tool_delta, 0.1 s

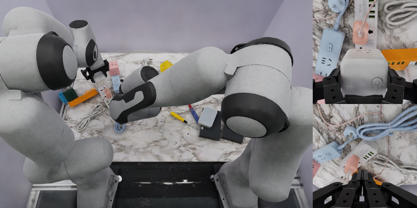R -171 781 511, -47 83 30, -35 14 -93, 1. L -295 815 642, -1 100 0, -85 -1 -53, 55. Camera 949, 0 86 51, 100 0 0

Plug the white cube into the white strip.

R500500500500500500499 L501500520500500500487
